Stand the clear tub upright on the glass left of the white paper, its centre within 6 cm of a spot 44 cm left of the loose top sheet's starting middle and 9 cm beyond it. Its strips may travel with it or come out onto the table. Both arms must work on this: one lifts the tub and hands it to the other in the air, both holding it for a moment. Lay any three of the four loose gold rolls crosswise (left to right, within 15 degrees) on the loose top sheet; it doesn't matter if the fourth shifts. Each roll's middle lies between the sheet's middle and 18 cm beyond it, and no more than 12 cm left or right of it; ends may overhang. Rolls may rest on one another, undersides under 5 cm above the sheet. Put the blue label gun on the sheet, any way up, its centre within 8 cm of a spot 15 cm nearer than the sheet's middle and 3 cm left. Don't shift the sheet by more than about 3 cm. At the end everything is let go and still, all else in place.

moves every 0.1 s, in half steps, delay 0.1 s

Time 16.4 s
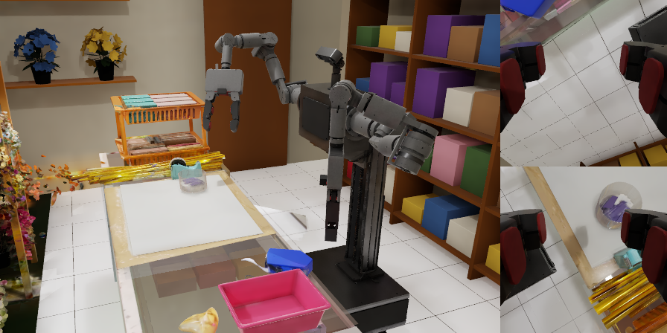C520 R465640769492586450401500517106e526549870 L568678590500600500522500597106e629593575 E500550

B519498500
B519498500
B520498499
B520497499
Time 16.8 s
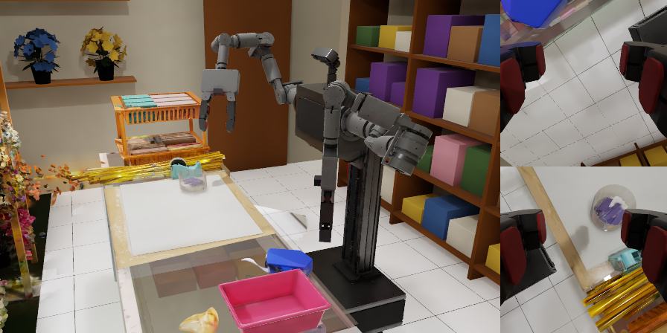C520 R460640768492586450401500517106e521549868 L563678589500600500522500597106e623593574 E500550

B520497499
B520497499
B520498500
B520498500
